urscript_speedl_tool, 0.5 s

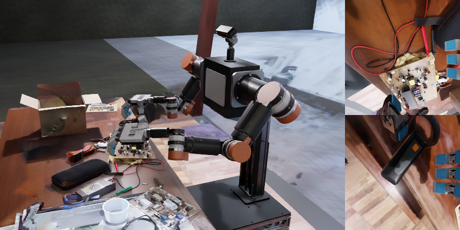R -254 799 2127, 0 100 0, 64 0 -77, 81, tips -101 -51 144, -126 -150 145, -99 -168 142, -69 -181 139. L -179 705 1541, 21 87 46, -93 32 -19, 124, tips -103 41 146, -145 186 137, -116 205 135, -85 217 135. Base. Head 0 40. Camera 838, 0 34 94, 100 0 0

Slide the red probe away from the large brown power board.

speedl(in_tool([-0.001, 0.000, -0.056, 0.00, 0.00, 0.00]), a=5) # right
rq_move(104) # right
set_thumb([0.000, 0.000, 0.000]) # right
set_index([0.000, 0.000, 0.000]) # right
set_middle([0.000, 0.000, 0.000]) # right
set_ring([0.000, 0.000, 0.000]) # right
speedl(in_tool([0.000, 0.000, 0.000, 0.00, 0.00, 0.00]), a=5) # left
rq_move(36) # left
set_thumb([0.000, 0.000, 0.000]) # left
set_index([0.000, 0.000, 0.000]) # left
set_middle([0.000, 0.000, 0.000]) # left
set_ring([0.000, 0.000, 0.000]) # left
set_base([0.000, 0.000, 0.000])
set_head([0.00, 0.00])
